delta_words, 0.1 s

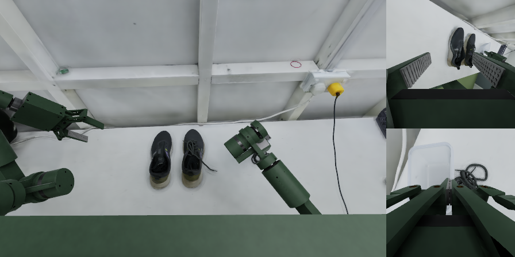R 293 739 416, 30 89 33, 48 15 -86, 0. L -348 544 363, 57 81 13, 79 -58 19, 84. Base. Head 0 55. Camera 787, 0 82 58, 100 0 0

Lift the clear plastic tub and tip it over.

R right 1 up 10 near 3 tipaway 0 L right 0 open 1 B500500500
